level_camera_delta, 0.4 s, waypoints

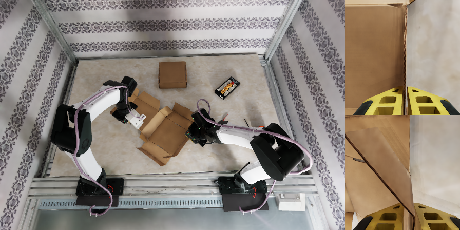R 57 909 393, -44 86 26, 69 51 -51, 7. L -233 864 464, -4 100 1, -59 -1 -81, 1. Camera 936, -2 87 49, 100 2 0

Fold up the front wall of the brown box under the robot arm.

R494497498464488488499 L500500500500500500499
